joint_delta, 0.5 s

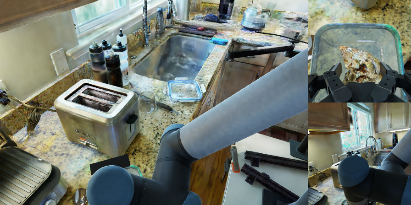R joints -167 -73 123 -152 -112 57, 492 158 51, 26 -33 -91, -73 -68 4, 73. Camera 279 372 628, 34 -70 -63, -90 -44 0

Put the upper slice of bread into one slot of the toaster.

R417391443682589503501
